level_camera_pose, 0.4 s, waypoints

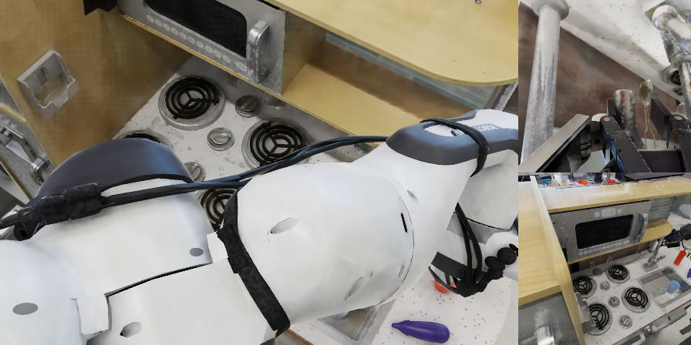R 251 775 458, -21 67 71, -96 0 -28, 39. Camera 911, 0 86 51, 100 0 0
R563694364479567571404500472039

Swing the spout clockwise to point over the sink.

R557693355473568568407500464039
